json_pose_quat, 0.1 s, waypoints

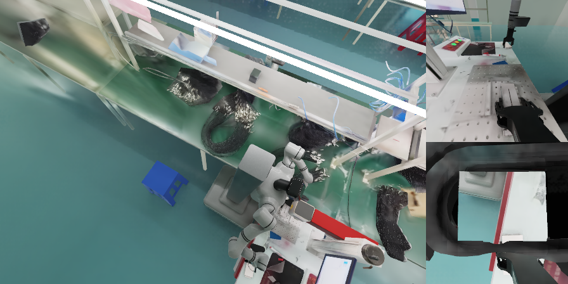R 127 -469 -2, 3 -13 -99, 98 20 0, 60. L 206 16 6, -2 -71 -70, -100 3 0, 60. Camera -230 -412 1696, -20 35 -92, 87 50 0
{"right": {"position": [0.127, -0.469, -0.002], "rotation": [0.052, 0.630, 0.773, -0.043], "gripper": 0.060}, "left": {"position": [0.206, 0.016, 0.006], "rotation": [0.277, 0.644, -0.660, 0.270], "gripper": 0.060}}

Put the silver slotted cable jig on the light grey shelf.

{"right": {"position": [0.127, -0.470, 0.000], "rotation": [0.053, 0.630, 0.773, -0.043], "gripper": 0.019}, "left": {"position": [0.206, 0.017, 0.008], "rotation": [0.277, 0.643, -0.660, 0.271], "gripper": 0.018}}
